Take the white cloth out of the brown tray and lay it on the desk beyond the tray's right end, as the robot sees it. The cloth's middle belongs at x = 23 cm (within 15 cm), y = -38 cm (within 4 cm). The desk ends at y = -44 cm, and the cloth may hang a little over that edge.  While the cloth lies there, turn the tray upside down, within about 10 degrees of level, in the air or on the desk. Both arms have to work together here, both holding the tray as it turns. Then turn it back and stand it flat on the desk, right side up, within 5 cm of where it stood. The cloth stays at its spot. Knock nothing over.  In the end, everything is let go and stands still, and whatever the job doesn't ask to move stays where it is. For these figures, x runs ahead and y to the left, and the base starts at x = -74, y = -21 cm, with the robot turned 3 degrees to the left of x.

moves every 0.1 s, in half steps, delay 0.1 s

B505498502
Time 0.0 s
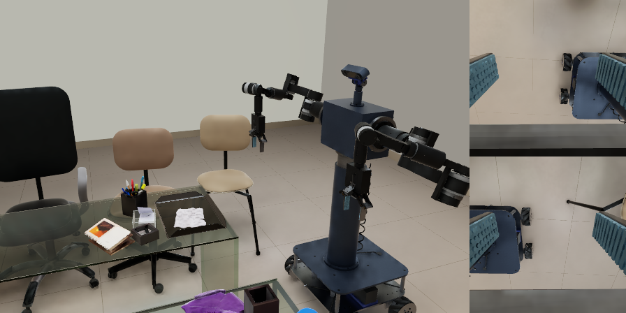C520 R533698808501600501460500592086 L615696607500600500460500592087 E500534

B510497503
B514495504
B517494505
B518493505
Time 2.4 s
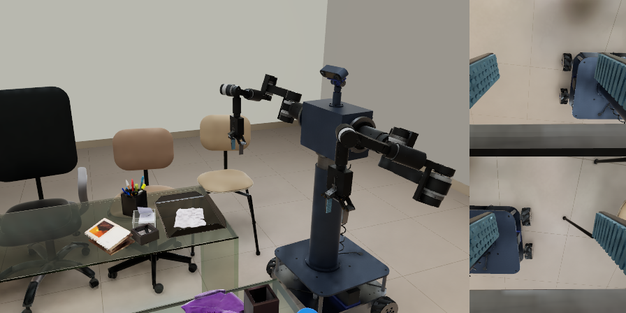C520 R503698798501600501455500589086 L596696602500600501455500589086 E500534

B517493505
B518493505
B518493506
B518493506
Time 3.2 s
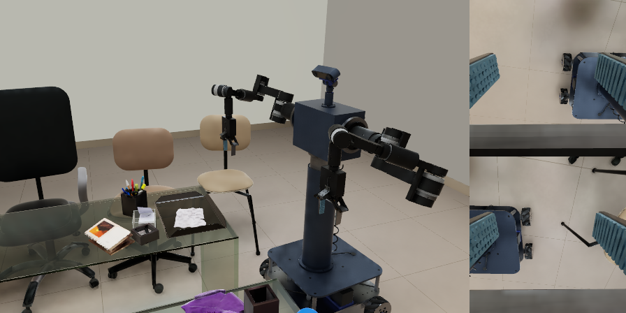C520 R492698794501600501453500588086 L589696600500600501453500588086 E500534

B518493505
B518493505
B518492506
B518492506
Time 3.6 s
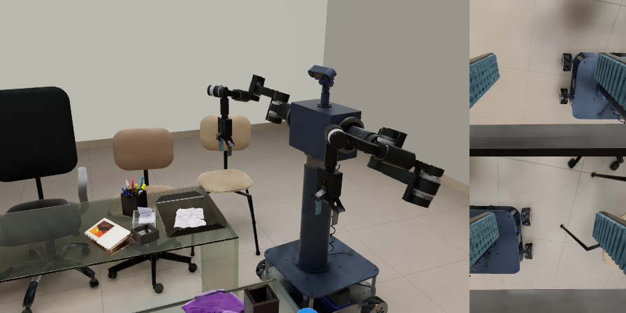C520 R486698792501600501452500588086 L586696599500600501452500588086 E500534

B517493506
B517493505
B517493505
B517493505
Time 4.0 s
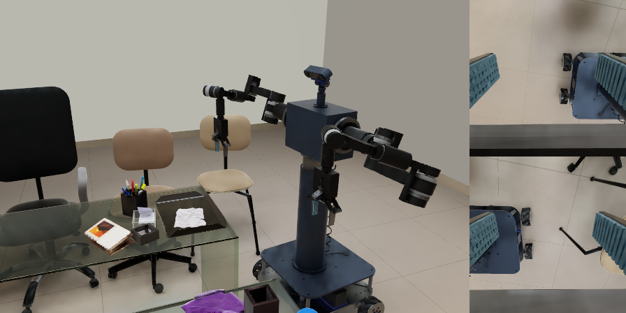C520 R481698790501600501451500587086 L582696597500600501451500587086 E500534

B518493506
B518493506
B518493506
B518493506
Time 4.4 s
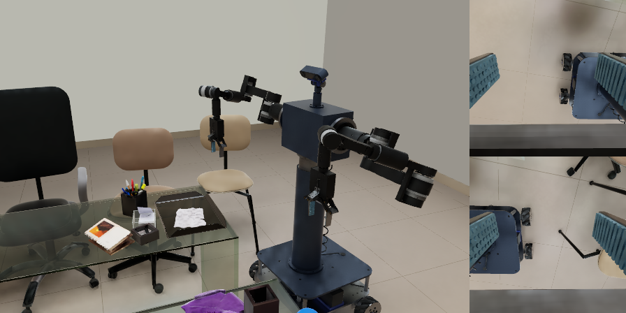C520 R475698787501600501450500587086 L579696596500600501450500587086 E500534

B517493505
B517493505
B517493505
B517493505
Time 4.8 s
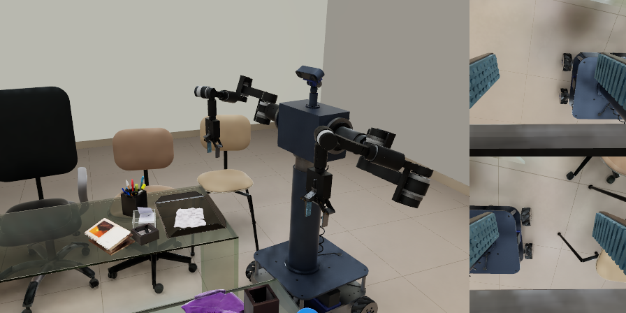C520 R470698785501600501449500586086 L575696595500600501449500586086 E500534

B518493506
B518493506
B518493506
B518493506
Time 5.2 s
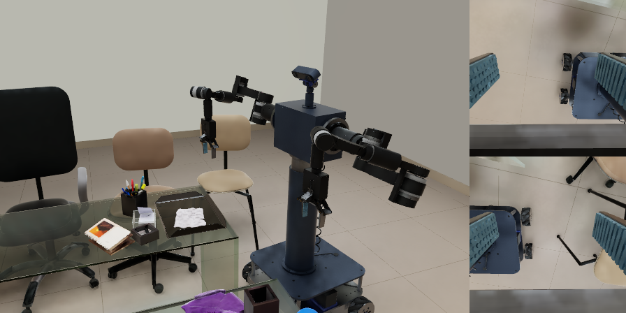C520 R464698783501600501448500586086 L572696594500600501448500586086 E500534

B517492505
B517492505
B517492505
B517493505
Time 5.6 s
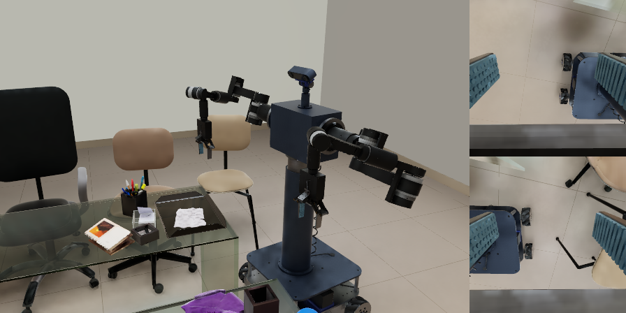C520 R459698780501600501447500585086 L569696593500600501448500585086 E500534

B518493505
B518493506
B518493506
B518493506
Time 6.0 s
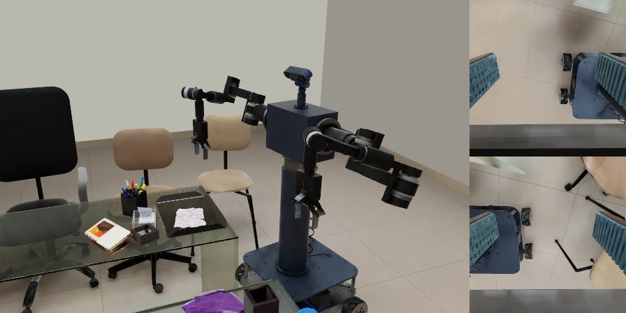C520 R454698778501600501446500584086 L565696591500600501447500585086 E500534

B513495504
B508496502
hold
hold
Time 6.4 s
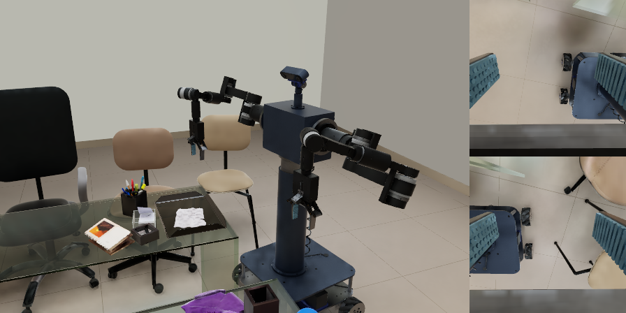C520 R450698776501600501446500584086 L563696590500600501446500584086 E500534

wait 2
R497500493500498500500
R486500473497492501500
R474502444492484502500
R465504415486476503500
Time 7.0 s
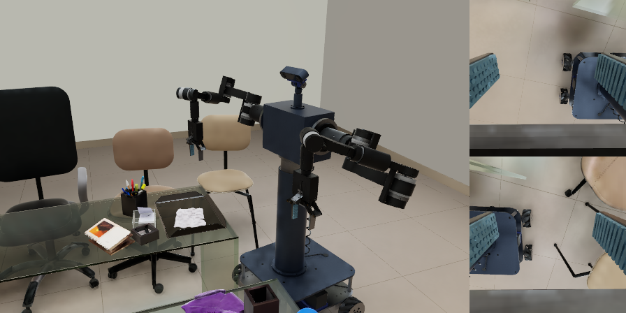C520 R447698772500600499442501582086 L563696590500600501446500584086 E500534

R461506389485470505500
R460508367483466504500
R464510344481460505500
R472512325479458508500
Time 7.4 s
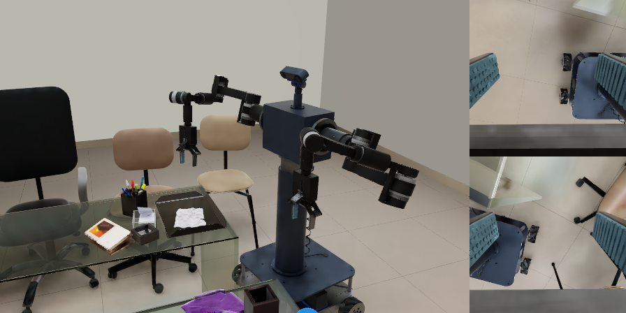C520 R438699746499599486424508565086 L563696590500600501446500584086 E500534

R484514312476458509500
R497514303476458509500
R511514300477458511500
R526514302477460511500
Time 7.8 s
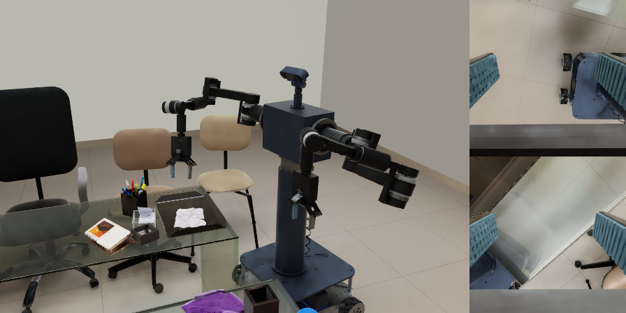C520 R434702705499595468407511535086 L563696590500600501446500584086 E500534

R539514310475462510500
R550512324477466511500
R553510345479472511500
R553506368481476507500
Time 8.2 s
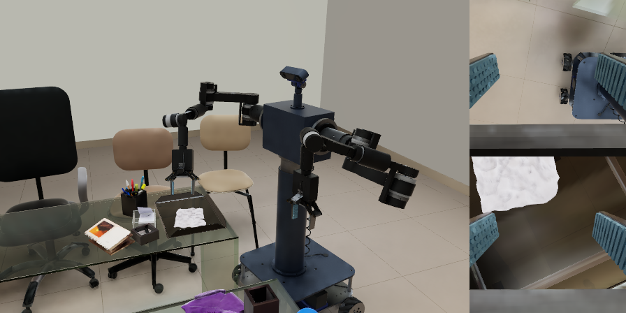C520 R442704666501587451400505507086 L563696590500600501446500584086 E500534

R546504395484480507500
R537504424490486505500
R525502456495492504500
R511500483
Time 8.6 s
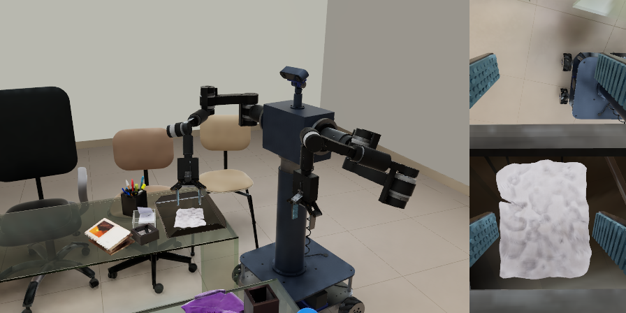C520 R451705645504582443400501493086 L563696590500600501446500584086 E500534

hold
hold
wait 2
R500506496
R501514491
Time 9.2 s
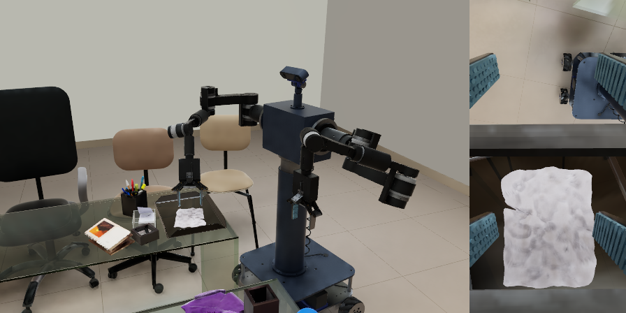C520 R452705644504582443400500493086 L563696590500600501446500584086 E500534

R501516491
R501514491
R501514491
R501514491
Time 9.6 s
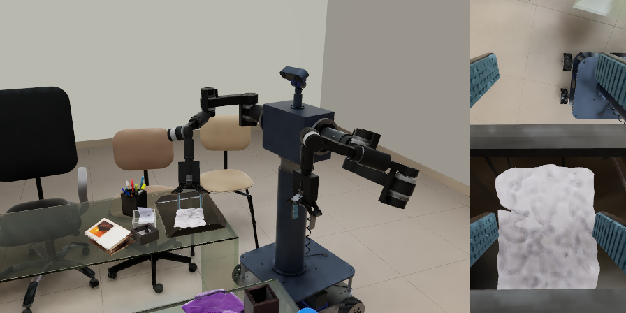C520 R451708642504582443400500493086 L563696590500600501446500584086 E500534

R502516489
R501514491
R501514491
R501516491
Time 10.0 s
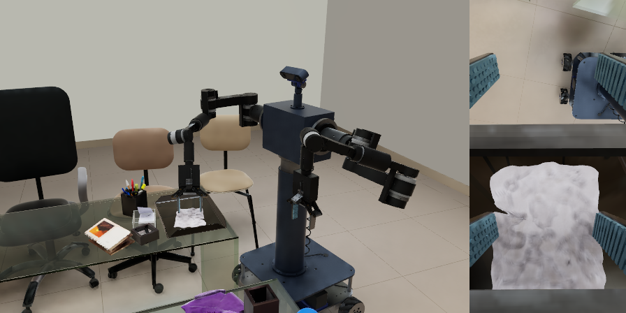C520 R451711640504582443400500493086 L563696590500600501446500584086 E500534

R502516489
R501514491
R500510496
R501508498
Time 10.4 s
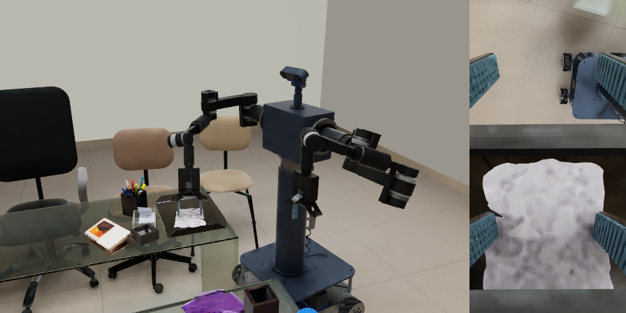C520 R452714638504582443400500493086 L563696590500600501446500584086 E500534

R500508500
R500508500
R500510500
R502510501
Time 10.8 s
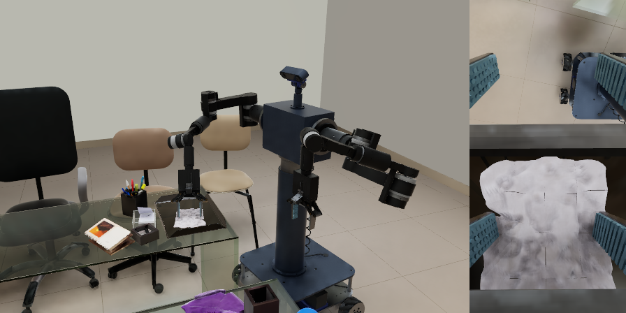C520 R451715637504581442400500493086 L563696590500600501446500584086 E500534

R500500500
R500500500
R500500500
R501498503
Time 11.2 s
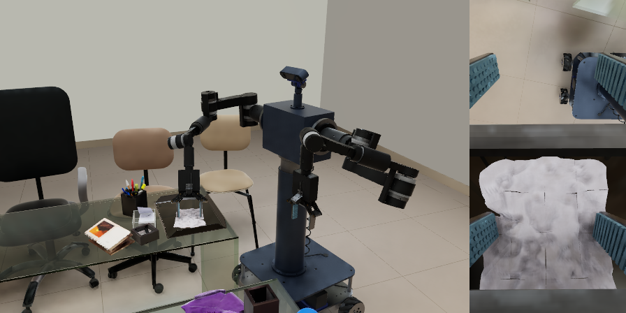C520 R451715637504581442400500493086 L562696590500600501446500584086 E500534

R501498503
hold
R500496504500500500480
R500494507500500500480
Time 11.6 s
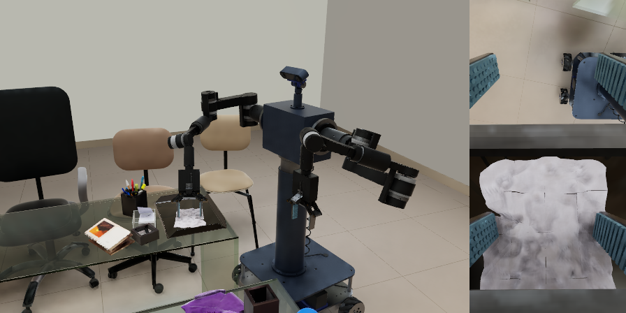C520 R451715637504581442400499492084 L563696590500600501446500584086 E500534

R499492506500500500469
R502494513501500498485
R501492510501500498475
R499496509500500500485
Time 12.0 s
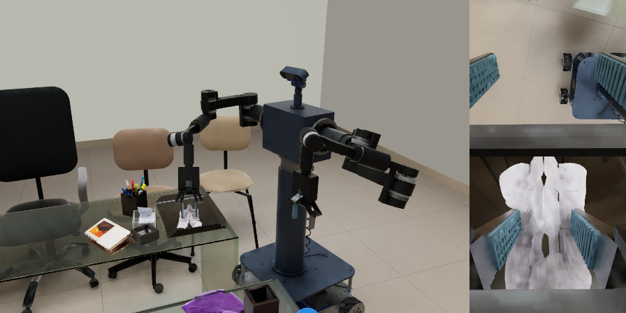C520 R451712638504581441400499492046 L562696590500600501446500584086 E500534

R500496507500500500474
R500498504503502499486
R501500503500502500475
R501502503500500500486
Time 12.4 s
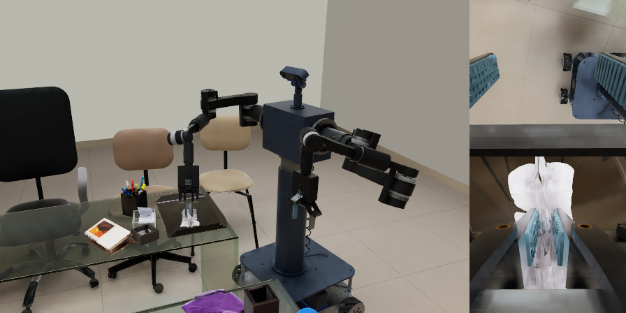C520 R451711639504581442400499493012 L562696590500600501446500584086 E500534

R501480503501500498492
R502456501500500500493
R492428516503512499493
R483410532508526498494
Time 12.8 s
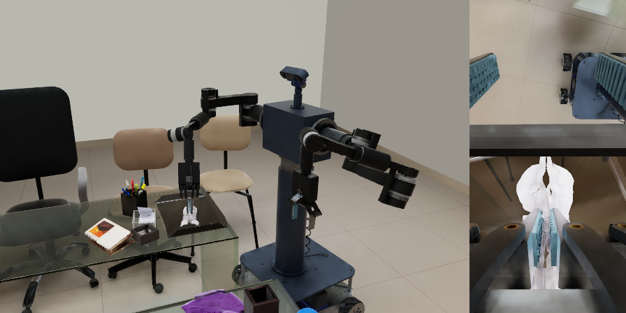C520 R451706641503582443400500495007 L563696590500600501446500584086 E500534

R469414554509532501494
R463426571507534500494
R473458544504518500494
R491488511
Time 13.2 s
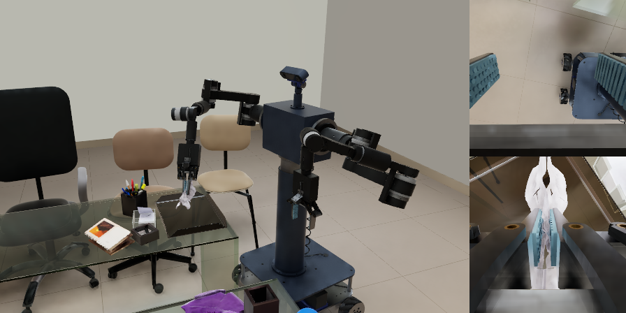C520 R446690652493585448402502517007 L563696590500600501446500584086 E500534

hold
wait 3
R495502509500506500494
R490504520501514498494
R485502524503516499494
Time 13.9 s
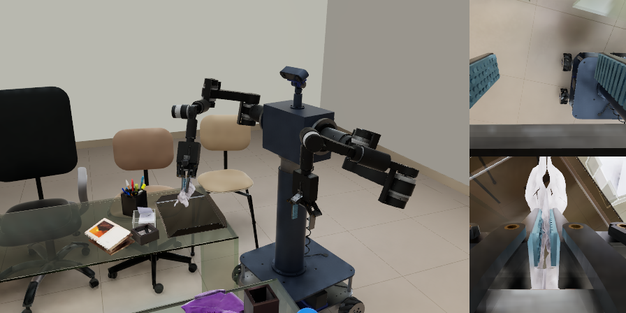C520 R445689654491585449402502521007 L563696590500600501446500584086 E500534

R488502523502514501494
R488504523502514501494
R487504525503514499494
R488502523502514501494
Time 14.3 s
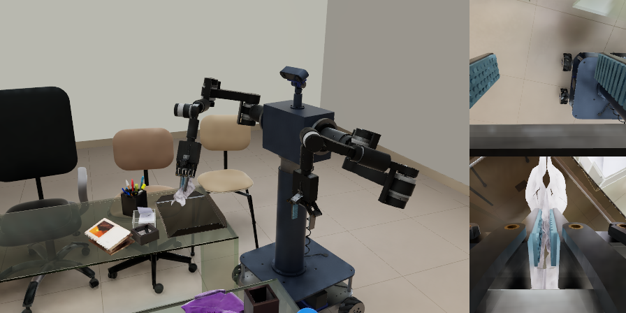C520 R442690659485586452405502532007 L563696590500600501446500584086 E500534

R488502523502516501494
R486504522502516501494
R486504522502514501494
R488504523502514501494
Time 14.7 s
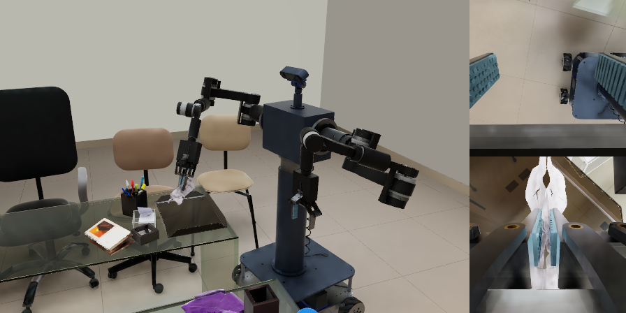C520 R440691664479587455410501543007 L563696590500600501446500584086 E500534

R487502525500514500494
R487502525500514500494
R487504525502516501494
R488504523502516501494
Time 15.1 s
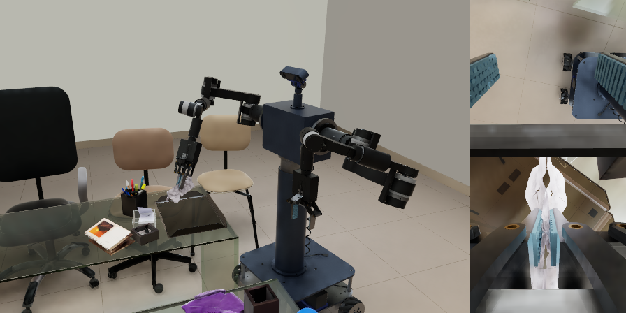C520 R437692669474587458415501553007 L563696590500600501446500584086 E500534

R488502523499514502494
R488502523499514502494
R488504523502514501494
R488504523502514501494
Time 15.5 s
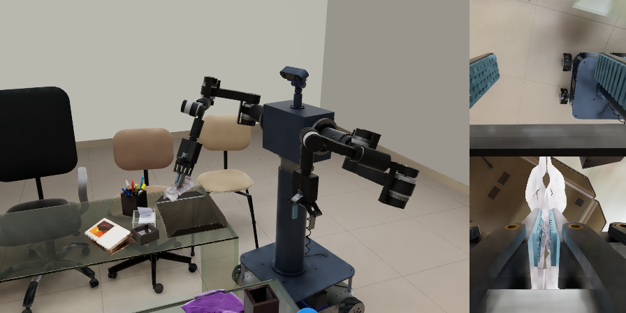C520 R435693674469587462422500563007 L563696590500600501446500584086 E500534

R488504523499516502494
R488502523499516502494
R488502523499514502494
R488504523499514502494
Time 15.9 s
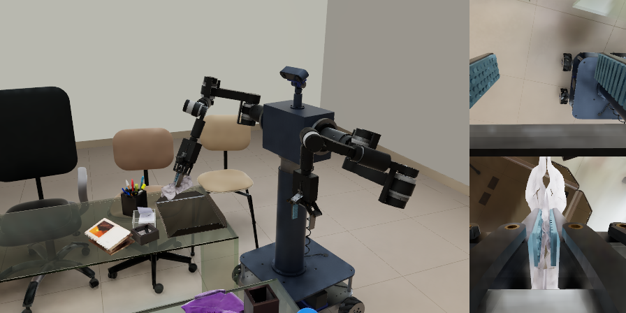C520 R432694679464587465430500572007 L563696590500600501446500584086 E500534

R487504525499514502494
R488502523499514502494
R488502523498516503494
R488504523498516503494
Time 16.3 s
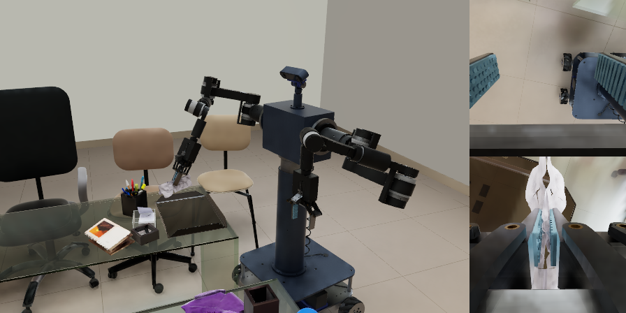C520 R429694684459586469439500579007 L563696590500600501446500584086 E500534

R488504523501514503494
R488504523499514502494
R488504523498514503494
R487504525498514503494
